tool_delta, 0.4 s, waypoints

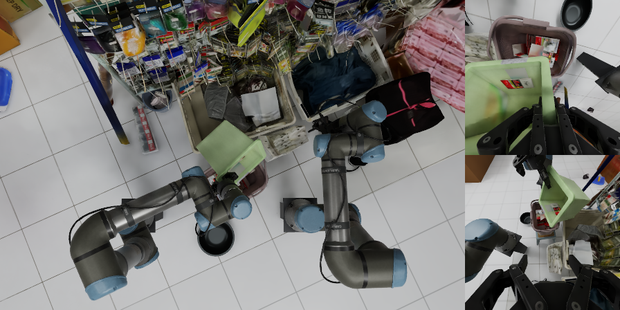R 326 1402 180, -48 85 -22, -39 2 92, 88. L -54 1503 39, -29 90 34, -78 -1 -63, 23. Camera 2106, 0 100 9, 100 0 0

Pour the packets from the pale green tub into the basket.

R500500500 L477504496503538495477
